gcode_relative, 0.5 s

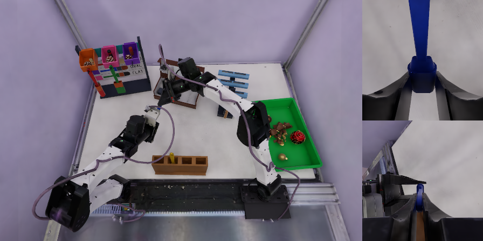R 355 139 215, -3 90 -44, 69 -30 -67, 7. L 275 188 106, 73 -31 -60, -46 -88 -10, 32. Camera -157 29 973, 48 2 -88, 0 -100 -3

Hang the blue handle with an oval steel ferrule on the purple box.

T1 G91 G1 X0.2 Y-3.0 Z1.2 A0.0 B0.0 C0.0 S28.6
T2 G91 G1 X-1.0 Y-0.9 Z0.0 A0.0 B0.0 C-0.6 S0.0
